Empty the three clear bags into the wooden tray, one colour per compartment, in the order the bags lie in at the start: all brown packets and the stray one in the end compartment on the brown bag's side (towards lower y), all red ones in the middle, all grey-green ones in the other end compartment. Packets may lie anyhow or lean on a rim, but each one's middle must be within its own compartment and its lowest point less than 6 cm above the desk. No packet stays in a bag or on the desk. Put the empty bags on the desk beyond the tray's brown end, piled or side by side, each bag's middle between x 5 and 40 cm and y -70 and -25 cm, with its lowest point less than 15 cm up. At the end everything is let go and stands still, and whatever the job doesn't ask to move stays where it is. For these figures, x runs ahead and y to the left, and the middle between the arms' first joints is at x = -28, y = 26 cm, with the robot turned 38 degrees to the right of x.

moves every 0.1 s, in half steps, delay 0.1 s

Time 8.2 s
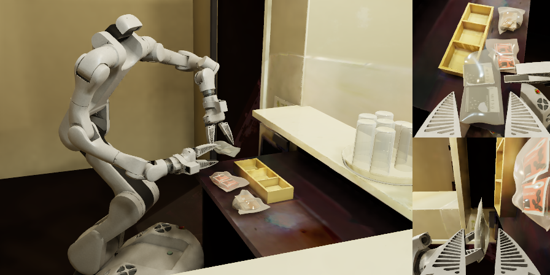C520 R512688718581499559500600501068e376652692 L518689736524591465418500442110e472595838

R533506520498500501495
R535502520
R528502513
R517504507
R513506506498500501495
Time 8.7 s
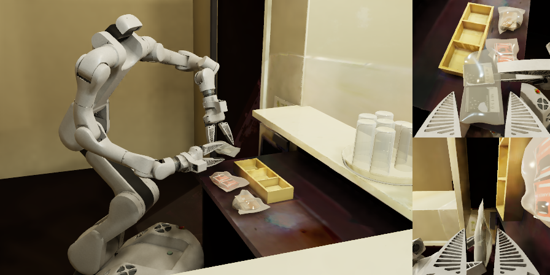C520 R519688722581499559500600501063e382652693 L518689736524591465418500442110e472595838

R513506508498500501495
R513504508498500501493
R513506506498500501493
R510506505498500501493e501502491
R510506505498502501493e499502490
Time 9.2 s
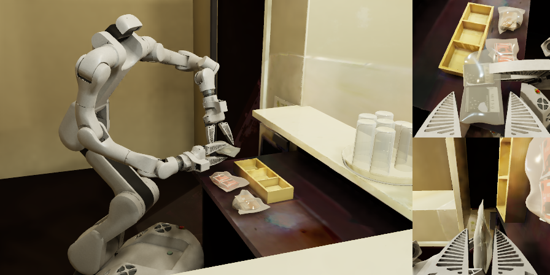C520 R521688725580499560500600501052e384653694 L518689736524591465418500442110e472595838

R508506499497502499495
R506504498
R506502498500500500493
R504504501498500501495
R503504501498500501493
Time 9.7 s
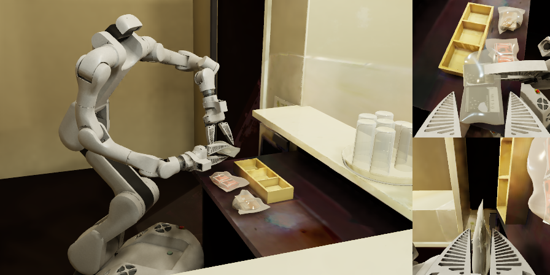C520 R523688725581500559500600500041e384653692 L518689736524591465418500442110e472595838

R500500500500500500493
R500500500500500500493
R500502500500500500493
R502502499500500500493
R502502499500500500493
